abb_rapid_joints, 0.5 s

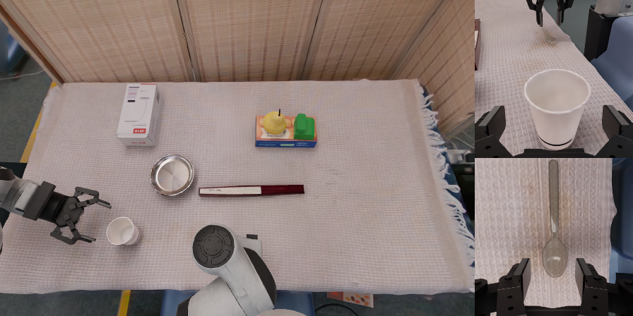R joints 20 -1 17 -161 -3 161 83, 300 -19 66, 2 0 -100, -100 -4 -2, 40. L joints 4 31 34 -126 -48 83 126, 357 327 99, -17 -90 -40, -98 19 0, 85. Camera 238 -72 873, 41 6 -91, 9 -100 -2
T_ROB_R: MoveAbsJ [20.1,-0.8,17.4,-160.8,-2.5,161.0,82.9], vmax, fine, tool0;
T_ROB_R: g_MoveTo 40.2;
T_ROB_L: MoveAbsJ [3.7,31.2,33.9,-125.5,-48.3,83.1,126.0], vmax, fine, tool0;
T_ROB_L: g_MoveTo 85.0;

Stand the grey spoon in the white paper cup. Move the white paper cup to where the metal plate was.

T_ROB_R: MoveAbsJ [20.0,8.4,15.7,-159.0,-9.3,166.7,86.4], vmax, fine, tool0;
T_ROB_R: g_MoveTo 39.9;
T_ROB_L: MoveAbsJ [0.2,31.6,30.9,-132.3,-53.1,90.5,128.3], vmax, fine, tool0;
